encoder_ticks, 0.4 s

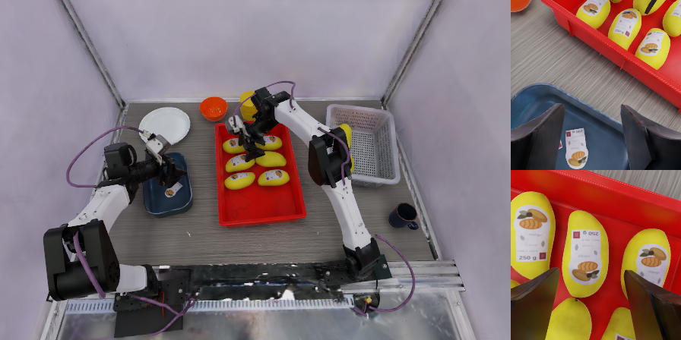R joints 23 141 129 -66 -46 -78, 432 -6 91, -16 72 -68, 96 27 5, 66. L joints 4 80 43 2 51 28, 353 210 151, 57 -73 -37, -79 -62 2, 58. Camera -162 21 923, 52 -6 -85, -11 -99 0
2315,3650,3510,1302,1526,1162,66,2096,2957,2534,2068,2624,2367,58

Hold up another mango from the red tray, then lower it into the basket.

2313,3641,3504,1285,1503,1163,67,2096,2957,2534,2068,2624,2367,58
